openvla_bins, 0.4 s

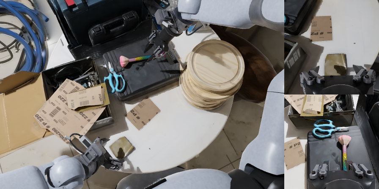R 20 -154 994, -48 41 77, -28 -91 31, 41. L -95 205 937, 37 -3 93, 66 71 -24, 89. Camera 1021, 0 -33 -94

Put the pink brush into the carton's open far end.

124 121 145 128 130 131 116 128 128 128 128 128 128 255
